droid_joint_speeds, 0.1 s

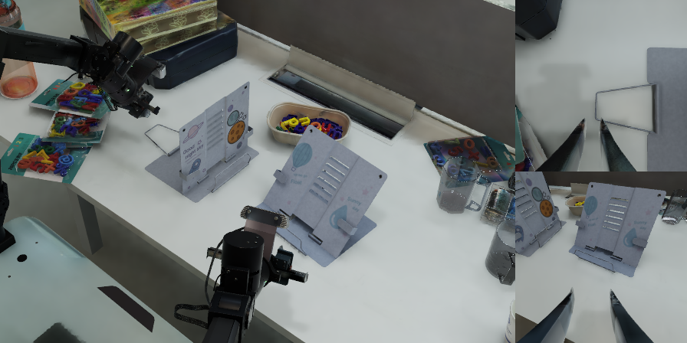R joints 29 33 16 -8 8 3, 249 -193 124, 85 30 -43, 33 -94 0, 39. L joints 1 102 68 -26 -1 2, 427 298 64, 49 1 -87, -2 -100 -2, 17. Camera -370 -648 1054, 57 44 -70, 62 -79 1

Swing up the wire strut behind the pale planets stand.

[0.00, 0.00, 0.00, 0.00, 0.00, 0.00, 0.54, 0.02, 0.13, 0.05, 0.00, 0.01, 0.02, 0.82]
